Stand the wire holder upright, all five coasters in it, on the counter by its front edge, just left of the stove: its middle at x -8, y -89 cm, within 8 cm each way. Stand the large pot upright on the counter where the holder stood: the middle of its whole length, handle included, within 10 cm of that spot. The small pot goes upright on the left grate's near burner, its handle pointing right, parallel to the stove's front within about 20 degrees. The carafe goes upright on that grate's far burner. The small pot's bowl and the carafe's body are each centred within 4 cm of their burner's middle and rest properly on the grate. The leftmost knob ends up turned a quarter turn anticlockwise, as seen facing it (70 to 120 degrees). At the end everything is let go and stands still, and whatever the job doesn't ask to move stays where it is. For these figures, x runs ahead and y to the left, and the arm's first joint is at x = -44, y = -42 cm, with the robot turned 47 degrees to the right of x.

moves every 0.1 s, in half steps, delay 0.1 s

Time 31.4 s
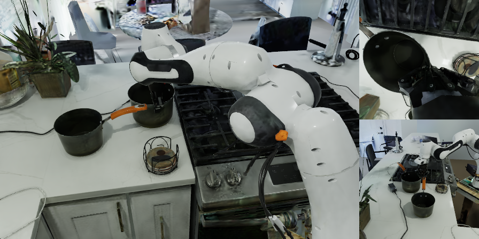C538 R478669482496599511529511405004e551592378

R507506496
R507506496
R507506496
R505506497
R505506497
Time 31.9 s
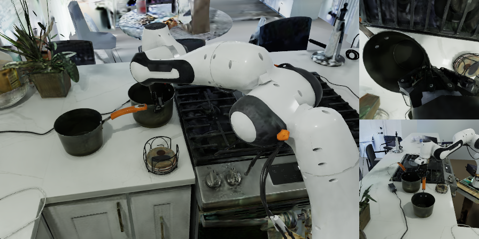C538 R479669482496599511529512405004e552591377

R505506497
R505506497
R505506497
R505506497498500499535
R505506497498500499535
R504506499498500499533
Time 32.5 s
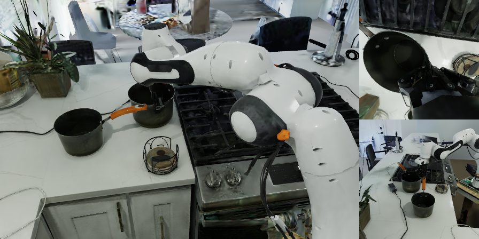C538 R479670482497599511529511405010e552591377

R498496501500500500523
R493488504501500502514
R491486504
R491486504
R491490504
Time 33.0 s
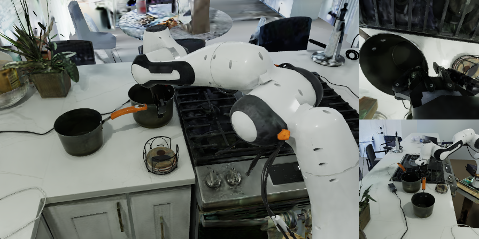C538 R480671481497599510529510405039e552591377

R493494502
R495498503
R496502501
R498502501
R498502501
R505458503500502500513
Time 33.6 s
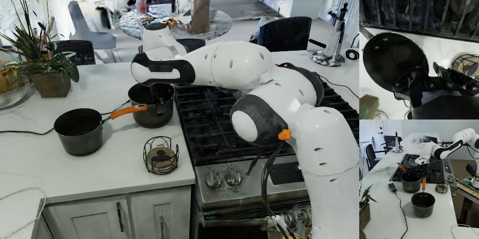C538 R480670481497599510529511405039e552591377

R511414505499506502513
R539390510499522504509
R567384513498536506500
R591410515498542508500
R602442514496544507500
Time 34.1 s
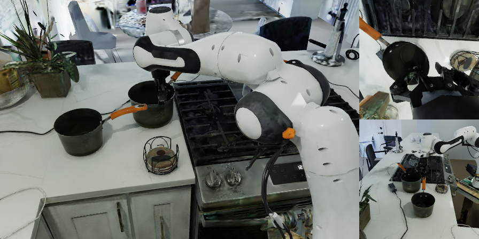C538 R483655484495599513518514403052e555588376

R588472504494536507500
R587492498494538507500
R590500496494542509500
R570504493496534509500
R575504497497534512500
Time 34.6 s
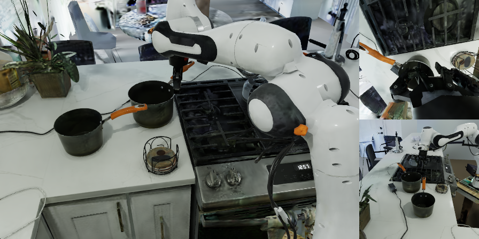C538 R500648489496599514493514401052e561583374

R581504500499536512500
R576506501499534512500
R584506503499536512500
R588506502499538512500
R582506503499536512500
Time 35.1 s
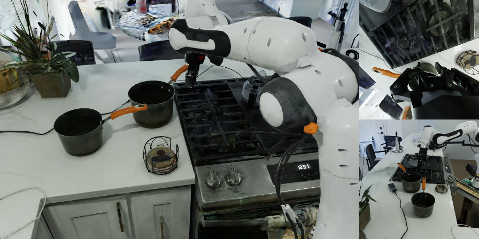C538 R514648492495599515471513405052e566580372

R586504504501538513500
R590504505501538513500
R582506503501536513500
R586506504501536513500
R588506504501538513500
